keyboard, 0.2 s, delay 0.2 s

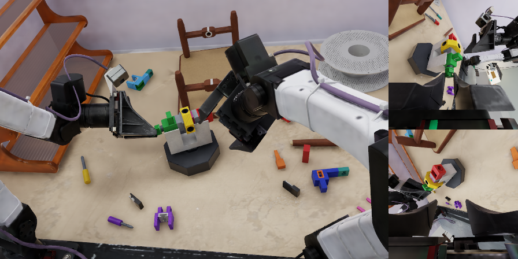R -33 543 497, -35 77 53, 68 60 -42, 77. L -191 579 553, 98 17 4, 17 -82 -55, 22. Camera 701, -12 73 68, 99 16 0

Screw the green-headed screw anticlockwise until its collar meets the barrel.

R> x1 L> w1 k8 l2 x22
